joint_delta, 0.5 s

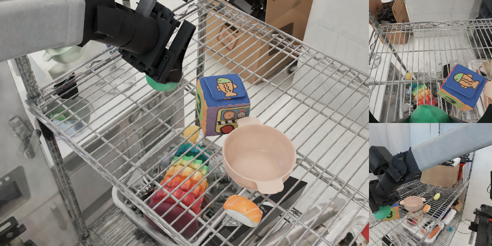R joints 20 144 119 -19 14 15, 599 186 121, 75 1 -66, -1 -100 -3, 54. Camera 235 -228 605, 47 47 -75, 71 -71 0

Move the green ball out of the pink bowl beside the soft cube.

R538568526522528540494
